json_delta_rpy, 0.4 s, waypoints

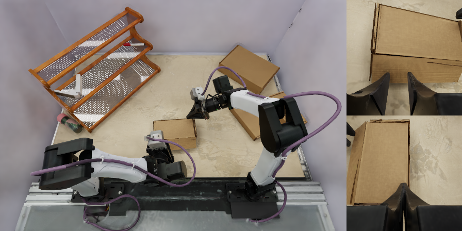R 308 -62 89, -12 92 -37, 99 11 -3, 0. L 177 45 59, 90 -3 -42, 9 -96 25, 28. Camera -114 13 861, 48 -1 -88, 0 -100 1

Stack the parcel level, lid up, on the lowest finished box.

{"right": {"position": {"x": 26.4, "y": 50.0, "z": -2.6}, "rotation": {"roll": -17.1, "pitch": 6.2, "yaw": 9.4}}, "left": {"position": {"x": -1.2, "y": -49.5, "z": 4.7}, "rotation": {"roll": 14.6, "pitch": 0.7, "yaw": 0.4}, "grip": 0.87}}
